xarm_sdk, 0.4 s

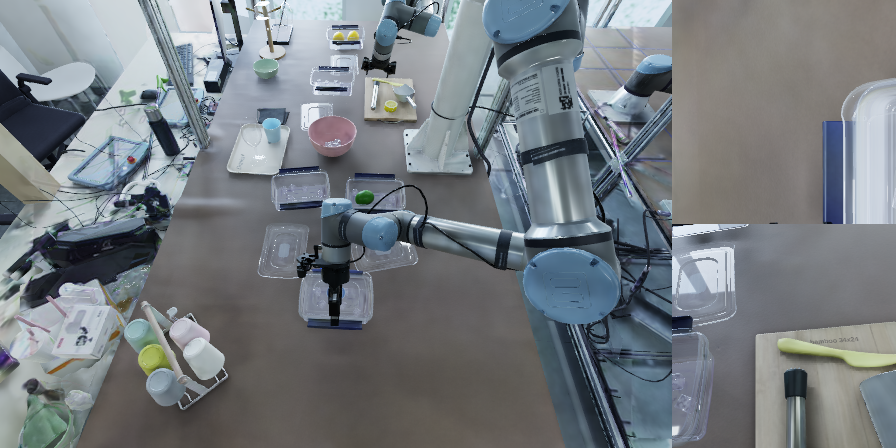R 247 -353 140, 2 -51 -86, -99 10 -8, 88. L 389 783 111, -1 61 -79, 0 -79 -61, 32. Camera 368 1123 1015, 3 -59 -81, -100 -4 0
right.set_servo_cartesian([247.3, -353.4, 140.5, -174.4, -30.2, -98.3])
right.set_gripper_position(850)
left.set_servo_cartesian([388.6, 782.6, 111.4, -142.5, 0.4, 0.0])
left.set_gripper_position(315)

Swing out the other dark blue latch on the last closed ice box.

right.set_servo_cartesian([247.3, -353.4, 140.6, -174.4, -30.2, -98.4])
left.set_servo_cartesian([388.3, 748.4, 110.3, -142.3, 0.4, -0.1])
left.set_gripper_position(314)
